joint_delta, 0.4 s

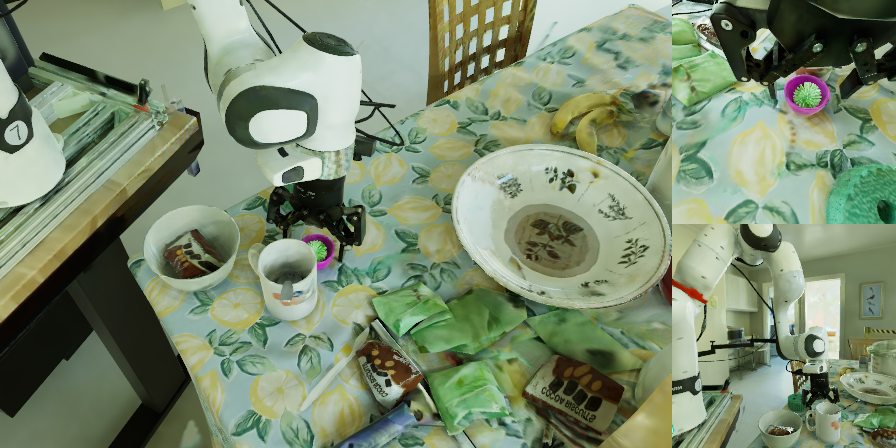R joints 20 32 -5 -133 -29 161 125, 462 118 26, 1 -20 -98, -99 -16 2, 84. Camera 729 -345 749, -28 57 -77, 90 44 0

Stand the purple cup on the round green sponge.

R508501491499487508516499
